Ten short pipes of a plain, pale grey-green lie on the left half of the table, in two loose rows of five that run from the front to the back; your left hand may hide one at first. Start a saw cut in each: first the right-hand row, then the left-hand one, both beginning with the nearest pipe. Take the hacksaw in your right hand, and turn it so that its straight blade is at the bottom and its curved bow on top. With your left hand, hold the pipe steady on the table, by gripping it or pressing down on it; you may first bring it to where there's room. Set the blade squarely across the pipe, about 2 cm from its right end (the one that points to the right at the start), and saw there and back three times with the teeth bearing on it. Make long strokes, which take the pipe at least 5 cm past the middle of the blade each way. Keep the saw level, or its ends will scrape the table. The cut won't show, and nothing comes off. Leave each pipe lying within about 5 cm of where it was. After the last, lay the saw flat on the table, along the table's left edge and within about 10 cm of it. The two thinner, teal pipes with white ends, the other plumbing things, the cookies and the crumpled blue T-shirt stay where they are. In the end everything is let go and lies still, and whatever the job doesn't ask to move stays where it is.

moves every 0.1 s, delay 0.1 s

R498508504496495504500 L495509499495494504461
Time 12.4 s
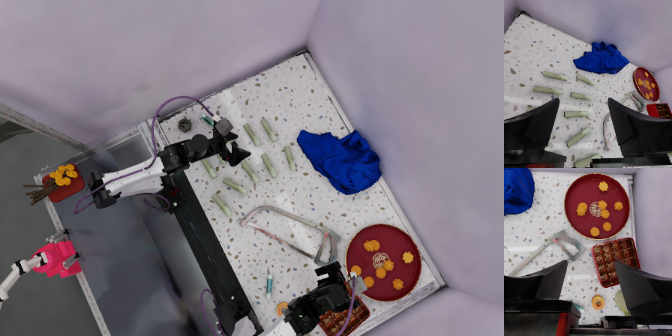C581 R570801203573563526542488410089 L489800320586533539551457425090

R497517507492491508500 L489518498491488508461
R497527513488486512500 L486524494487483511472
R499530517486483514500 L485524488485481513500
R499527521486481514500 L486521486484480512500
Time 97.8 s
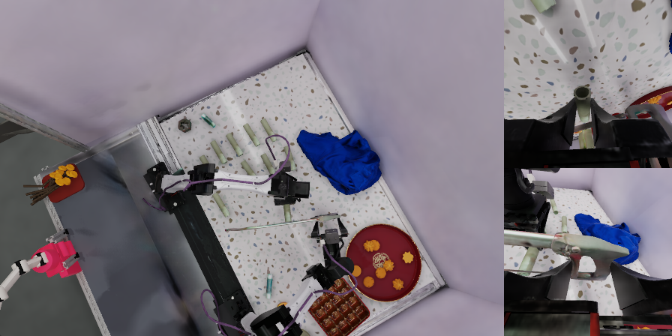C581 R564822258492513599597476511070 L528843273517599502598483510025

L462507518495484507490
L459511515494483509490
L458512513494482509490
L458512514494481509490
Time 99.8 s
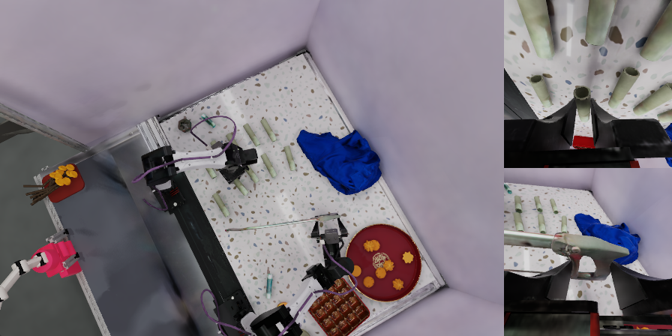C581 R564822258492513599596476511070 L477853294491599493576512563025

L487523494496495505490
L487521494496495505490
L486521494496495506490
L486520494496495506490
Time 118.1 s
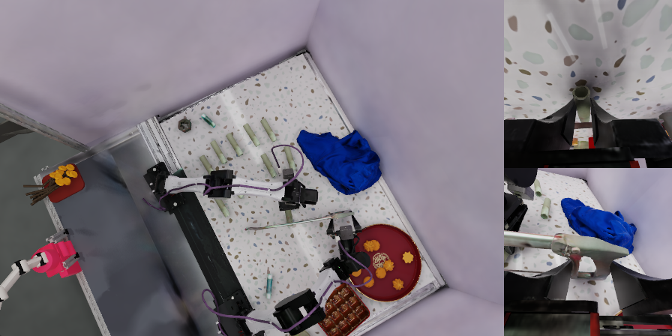C581 R583837261490513599595472513070 L532862267502600500599498514025

R551505500498504493490 L500503500
R544504500499503494490 L500503500
R536503500499502494490 L500503501
R513505502499500497490 L500503501
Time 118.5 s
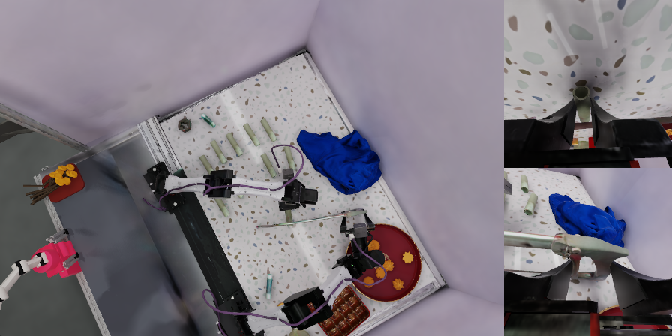C581 R595838262491513599595472512070 L532862267502600500599498514025

R492506504499498500490 L500503501
R474505500 L500503500
R461504497499500498490 L500503500
R462497497500500495490 L500503500
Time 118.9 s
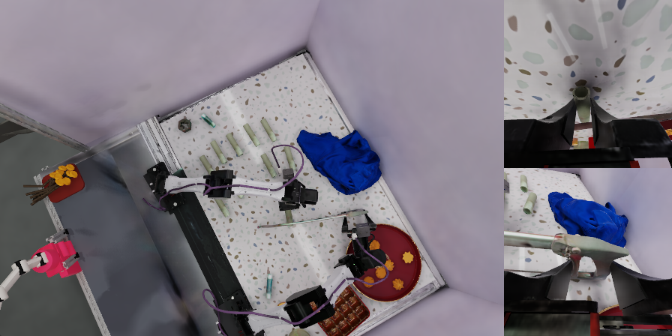C581 R594841261491514599596477512070 L532862267502600500599498514025

R459495499500500494490 L500503501
R460496500499500494490 L500503501
R462496497499502494490 L500503500
R459496497499501494490 L500503500
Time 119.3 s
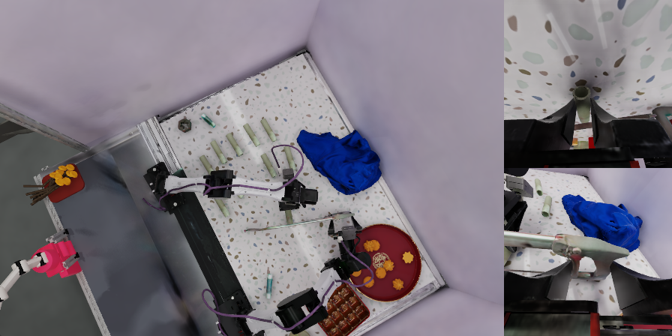C581 R581841259490514598597478513070 L532862267502600500599498514025

R458497498499501495490 L500503501
R459500498499501496490 L500503501
R468502497498502496490 L500503501
R477503497498502495490 L499503500
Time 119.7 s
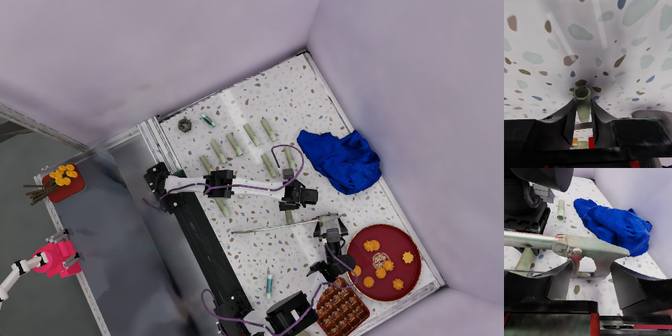C581 R568839258490514599596476513070 L532862267502600500599498514025

R500503497498504494490 L499503500
R516503498498506493490 L500503501
R532504500497505494490 L499503501
R546504502497504494490 L499503501
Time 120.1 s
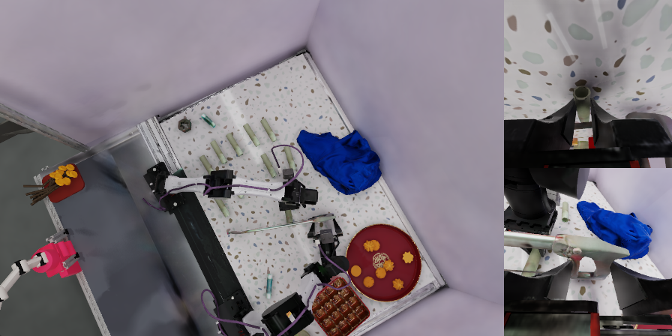C581 R565838257490513599595473513070 L532862267502600500599498514025

R551505504497503495490 L499503501
R555507501497504497490 L499503501
R552509499497504498490 L499503501
R549509501497503497490 L499503501
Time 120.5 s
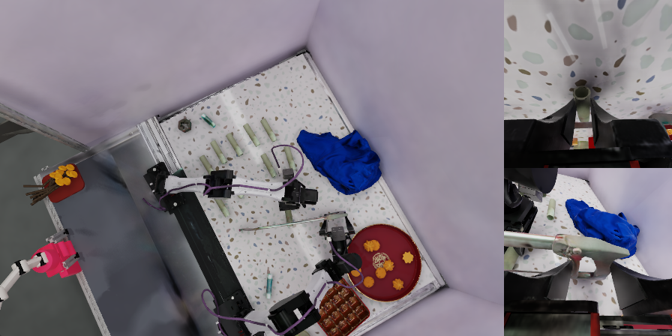C581 R577837260492513599595470512070 L532862267502600500599498514025

R552507502498503495490 L499503501
R554504501498503494490 L499503501
R552503500498503493490 L499503501
R544503500498503494490 L499503501
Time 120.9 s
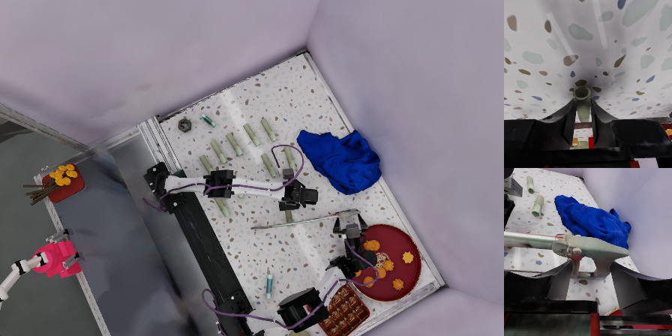C581 R590837262491513599595471512070 L532862267502600500599498514025

R535503500499502495490 L499503501
R510506503499499498490 L499503501
R491508505499497501490 L499503501
R474506501 L499503501
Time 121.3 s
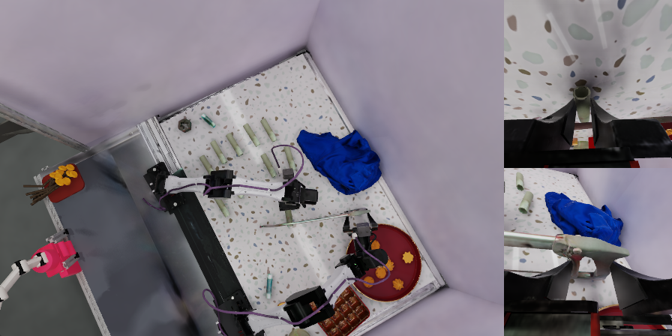C581 R597838263492513599595472512070 L532862267502600500599498514025

R461505497499500499490 L499503501
R460499496500500497490 L499503501
R457495499500500495490 L499503501
R458496500499500495490 L499503501
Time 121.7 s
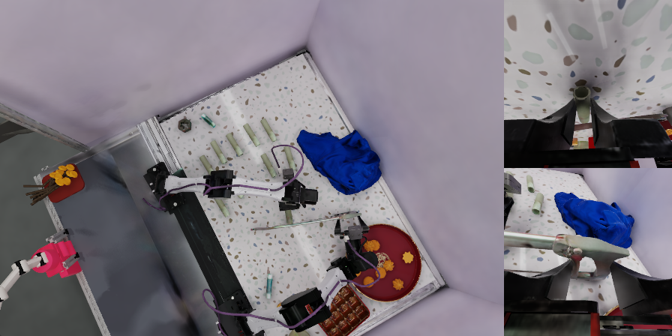C581 R587841260491514599596477512070 L532862267502600500599498514025

R462496497499502495490 L499503501
R459497496499501495490 L499503501
R458498497499501495490 L499503501
R460499497499501496490 L499503501
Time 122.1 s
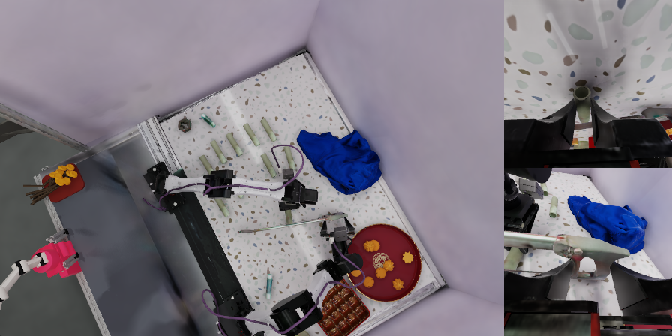C581 R574840258491514599596477513070 L532862267502600500599498514025

R468501498498502496490 L499503501
R477503498498502495490 L499503501
R499502497498504494490 L499503501
R516502497498506492490 L499503501
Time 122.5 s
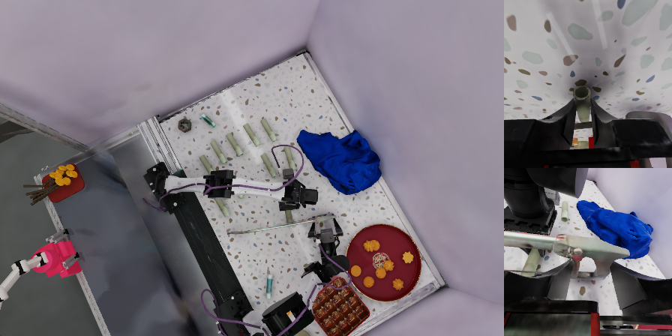C581 R564838257491513599595473513070 L532862267502600500599498514025

R532504500497505494490 L499503501
R546504502497504494490 L499503501
R551505503497503495490 L499503501
R555507501497504497490 L499503501
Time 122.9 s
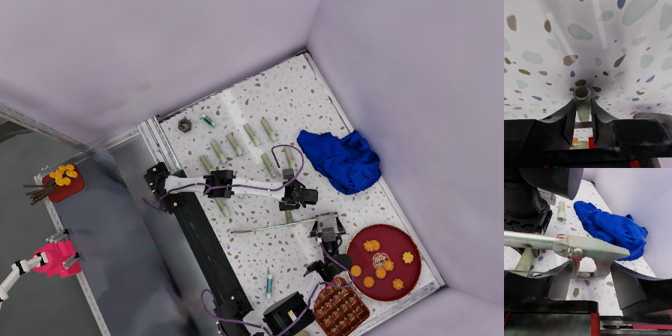C581 R569837259491513599594469513070 L532862267502600500599498514025

R553508499497504498490 L499503501
R549508501497503497490 L499503501
R551506502498503495490 L499503501
R553504501498503494490 L499503501
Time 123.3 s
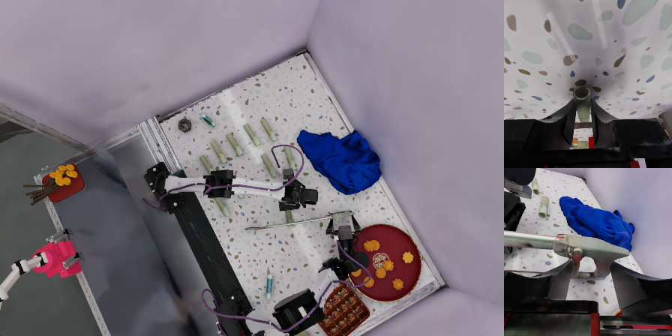C581 R583837261492513599595470512070 L532862267502600500599498514025

R551503500498503493490 L499503501
R544503500498502494490 L499503501
R535503500499502496490 L499503501
R511506503499499499490 L499503501
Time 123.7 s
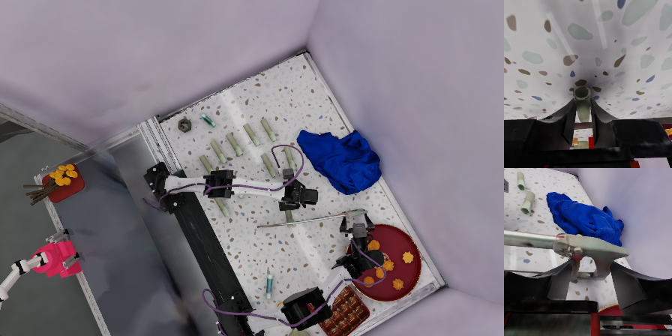C581 R595838262493514599595470511070 L532862267502600500599498514025

R490508505499497502490 L499503501
R473506501499498500490 L499503501
R460505497499500500490 L499503501
R460498497499500497490 L499503501
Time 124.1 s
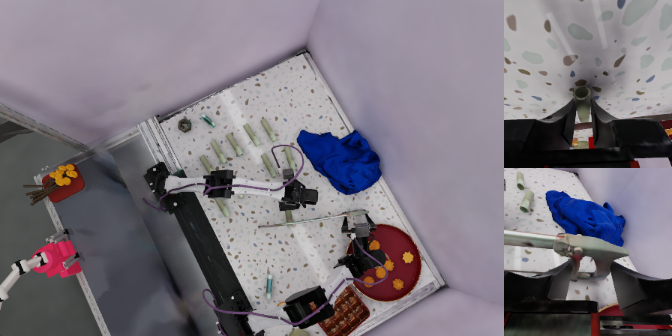C581 R594840261492514599596474511070 L532862267502600500599498514025

R457495499499500495490 L499503501
R459496500499500495490 L499503501
R462496496499502495490 L499503501
R460496496499502496490 L499503501
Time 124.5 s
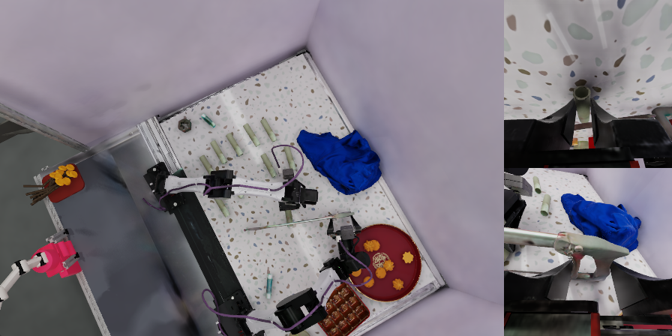C581 R580841259491515599596476512070 L532862267502600500599498514025

R459497497499501496490 L499503501
R460499497499501496490 L499503501
R467500497499501496490 L499503501
R476502497498502496490 L499503501
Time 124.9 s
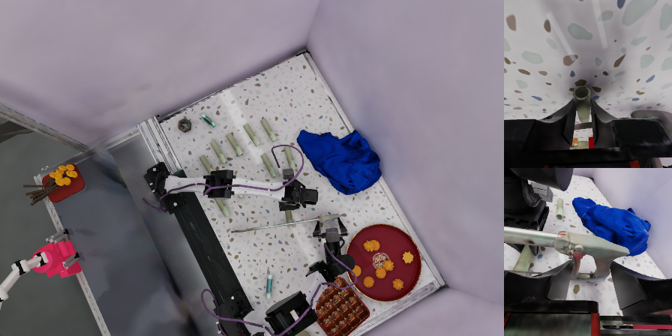C581 R568839258491514599596475512070 L533862267502600500599498514025

R488502497498503498490 L499501501
R495502497497503500490 L499499501
R496491497496502503490 L499494501
R495479497494502505490 L499489501
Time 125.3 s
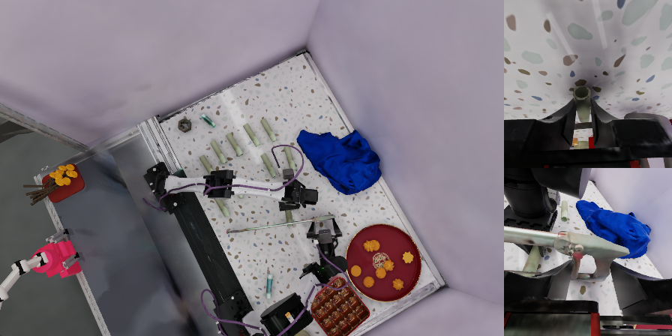C581 R564838257492514599595472512070 L533862267502600500599498514025

R495479497495501504490 L499489501
R498469500498501501490 L499487501
R503465503500501497490 L497486502
R505464505501501497490 L496485503
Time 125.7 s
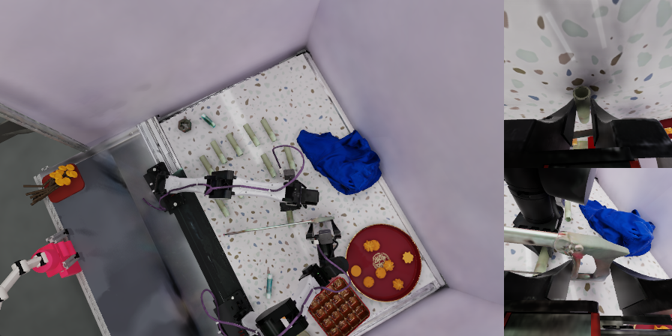C581 R562835255491517598596476513069 L534862266503600499599497514025

R505463505502501496490 L496484503
R505463505502502496490 L495483503
R504466504502502496490 L495482503
R504469504502502496490 L495482503
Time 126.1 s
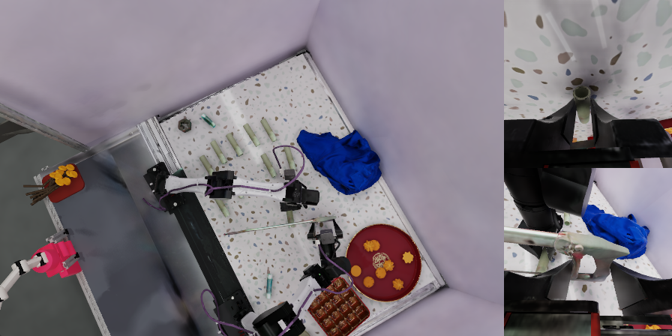C581 R563830256492517598596475513069 L534862266503600499599497514025

R504470504502501496490 L495481503
R505470504502501496490 L496481503
R505469504503501496490 L496480503
R504469504503501496490 L496481504
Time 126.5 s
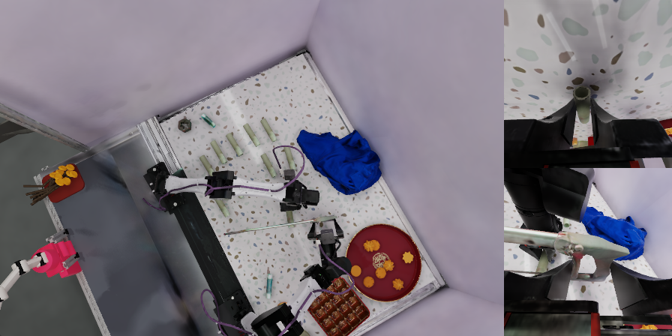C581 R563828256492517598596475512069 L534862266502600500599498514025

R503472504503501496490 L496481504
R503473504502501496490 L496481504
R503475503502501496490 L496481504
R503475503502501497490 L496484503
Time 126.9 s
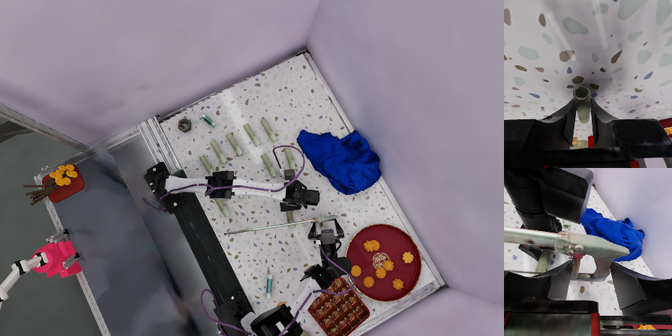C581 R563827256492516598596474512069 L533861266502600500599498514025

R503475503502501496490 L497486503
R503476503502501496490 L500486503
R503478503502501496490 L502487503
R502485503502501497490 L504487502
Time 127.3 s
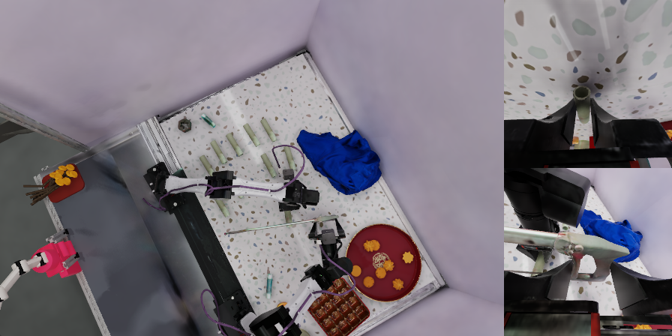C581 R563823256492516598595472512069 L532860266499600500599501514025

R502496501 L503489502
R501505500 L503490502
R502507500 L503493502
R501507500 L502498501
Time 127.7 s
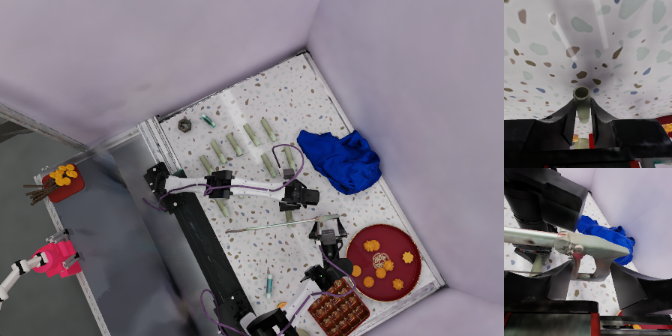C581 R564819257493514599594469511069 L532857266502600500599498514025

R501506500 L501502501
R500506500 L500504500
R500506500 L500504500
R500506500 L500503500
R500506500 L500503500
R500506500 L500503500
R500506500 L500503500
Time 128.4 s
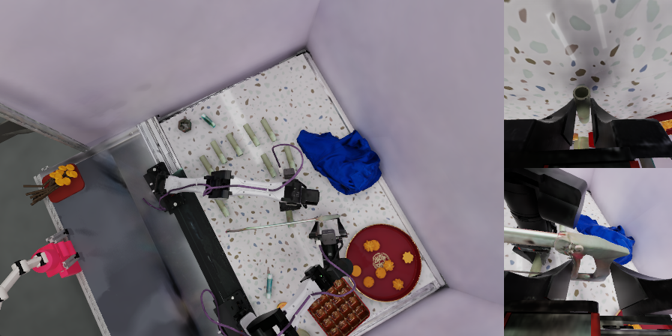C581 R564819257493514599594469511069 L533856266502600500599498514025

R500505500 L500503500
R500503500 L500503500
L500503500
L500503500
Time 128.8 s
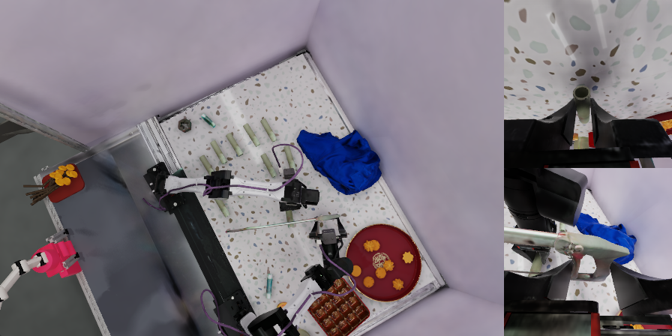C581 R564821257493515599595470511069 L533856266502600500599498514025

L500503500
L500503500
L505495503501501494490
L510487507502501488490
L504476513502501487490
L500459518502500485490
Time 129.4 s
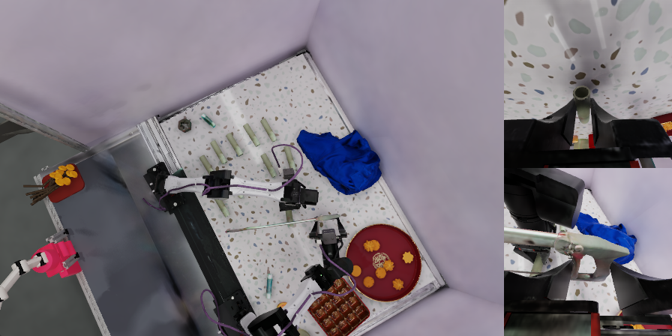C581 R564821257493515599595470511069 L532858267504600501599496514025

L493453524500497486490
L485458529499493490490
L476475531498489498490
L471490530496486504490
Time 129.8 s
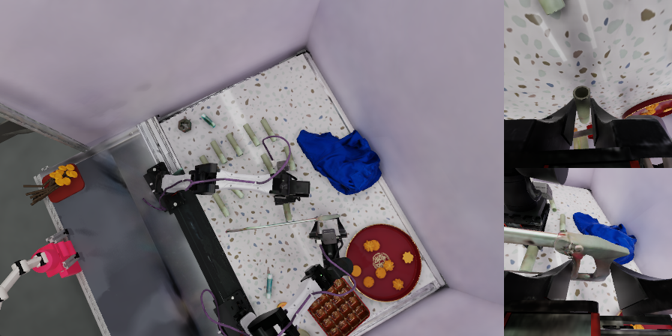C581 R564821257493515599595470511069 L528845274514599502597486518025

L468502528495483508490
L465507526493482509490
L464505524493481509490
L464501523492481508490
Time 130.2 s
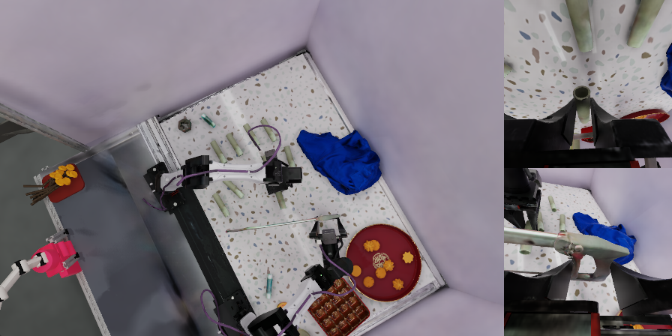C581 R564820257493514599595470511069 L520846284507600502594493532025

L464499522492481508490
L462500522492481509490
L460502522491481510490
L459504521491481511490
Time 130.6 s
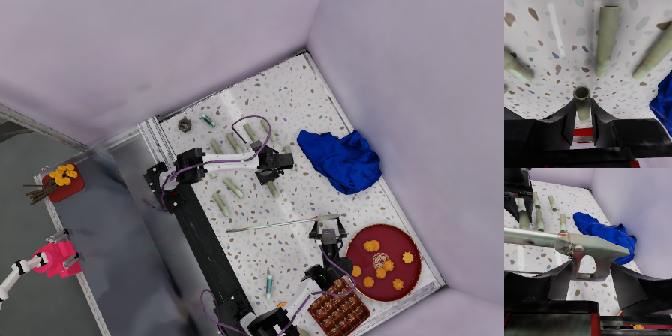C581 R564821257493515599595470511069 L511847294501600498587500549025

L459504520491480511490
L459504519491480511490
L461506518491480511490
L464507518491481510490
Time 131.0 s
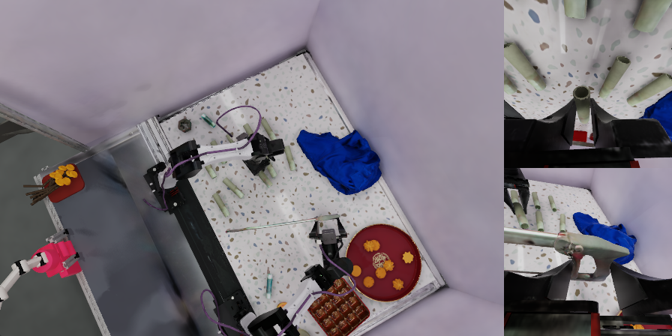C581 R564821257493515599595470511069 L501849303493599492576510564025

L470515512493485507490
L475520505494490505490
L483516497496494502490
L491514494497496500490
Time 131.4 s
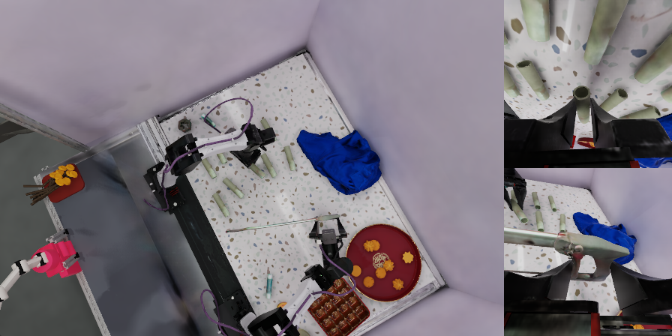C581 R564821257493515599595470511069 L492854310487598487565518573025

L495513493497497499490
L495512492497498499490
L494512491497498500490
L494511491496498501490
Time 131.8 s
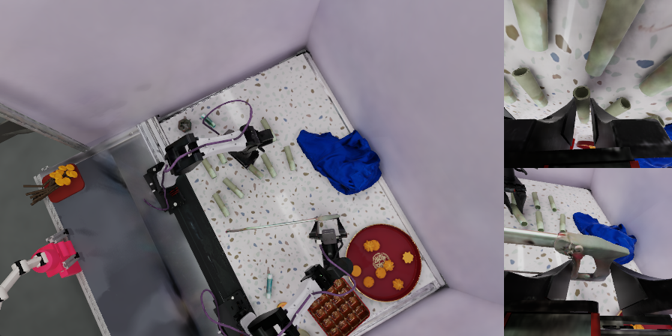C581 R564821257493515599595470511069 L491858309488598487565518574025

L493510491496498501490
L493509491496498501490
L490510489496498503490
L489510489496498503490
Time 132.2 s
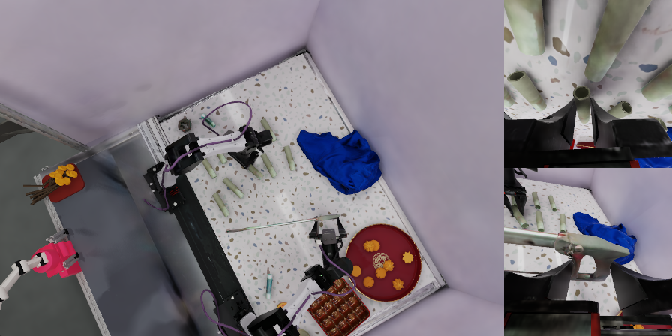C581 R564821257493515599595470511069 L491860309488598487565517574025

L490509489496498503490
L490507489496498503490
L492505490496498503490
L493504490496498503490
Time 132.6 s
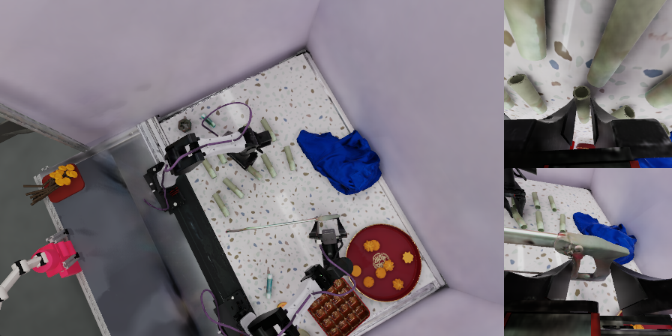C581 R564821257493515599595470511069 L490861309488598487565518574025

L492504490496498503490
L492504490496498503490
L493504491496499503490
L495502493497499502490
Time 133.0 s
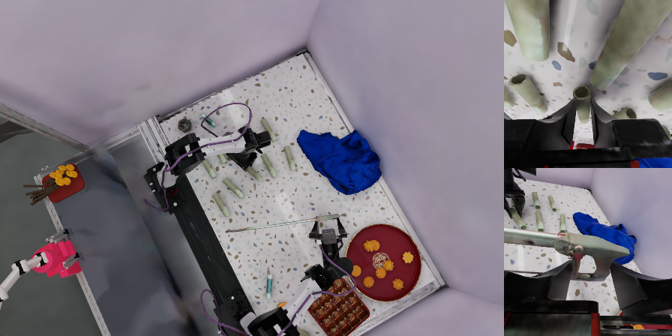C581 R564821257493515599595470511069 L489862308487598485563520575025

L496501496
L496501497
L497501498
L497501498
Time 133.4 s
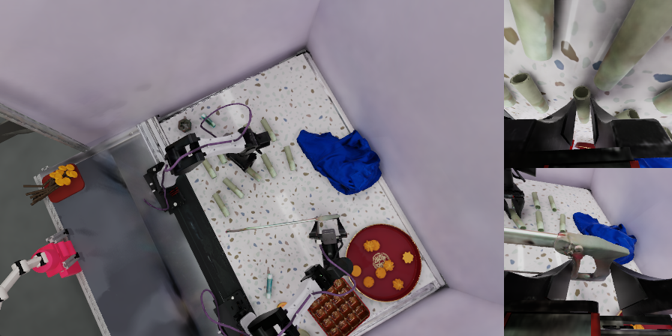C581 R564821257493515599595470511069 L489862307487598484563521575025

L497501498
L498498497499501500534
L499496497499501500534
L496490497498501501531
L497487502500501502500
L499476504
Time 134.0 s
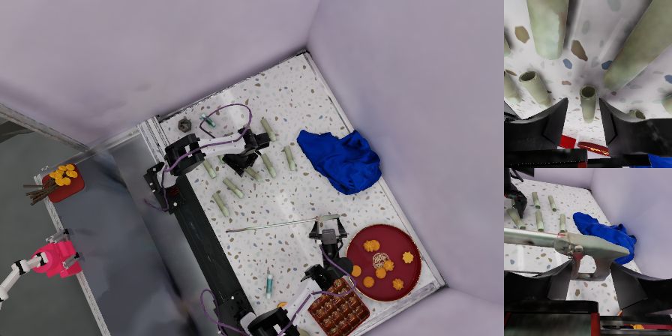C581 R564821257493515599595470511069 L487861305484597481562525574058

L502464506
L511456511502501497500
L514454514503502495500
L520460517505507492500
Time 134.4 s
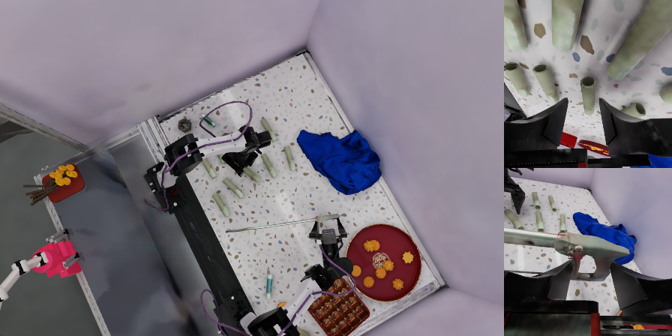C581 R564821257493515599595470511069 L487855305482596480562527574058

L525468519507512490500
L532478521509517489500
L536488521510521488500
L535497520510521490500
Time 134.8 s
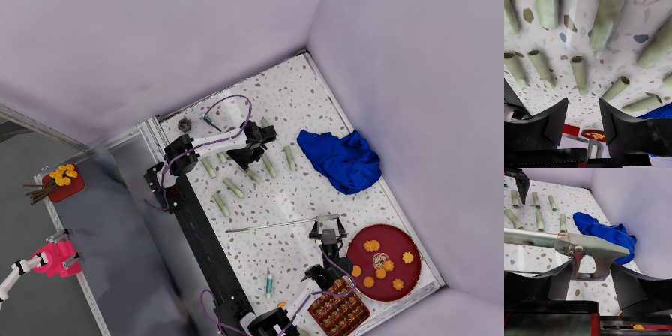C581 R564821257493515599595470511069 L495845308490598484569518570058

L533504518510521492500
L534506519510519492500
L535504520511517490500
L529503518509513491500
